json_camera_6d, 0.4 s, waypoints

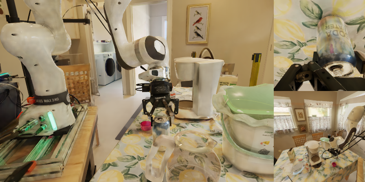R 92 128 588, 1 98 -20, 100 -2 -8, 64. Camera 383, -4 -96 -27
{"arm": {"position": [0.092, 0.128, 0.588], "rotation": [0.079, 0.196, 0.977, 0.997, -0.024, -0.076], "gripper": 0.064}}

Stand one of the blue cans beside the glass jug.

{"arm": {"position": [0.086, 0.133, 0.589], "rotation": [0.068, 0.206, 0.976, 0.998, -0.029, -0.063], "gripper": 0.064}}
